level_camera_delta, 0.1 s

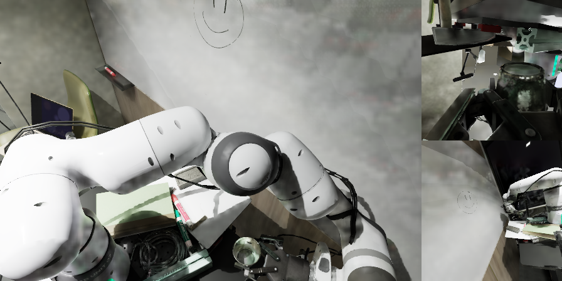R 79 676 280, -93 0 36, -35 11 -93, 60. Camera 757, 0 70 72, 100 0 0

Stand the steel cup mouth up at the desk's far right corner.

R502527500493500506460
